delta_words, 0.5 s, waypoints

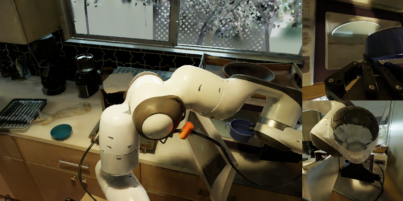R 444 609 710, -2 54 84, -99 -10 4, 6. Camera 862, 0 56 83, 100 0 0

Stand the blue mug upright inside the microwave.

R right 29 down 99 away 114 cw 10 close 5
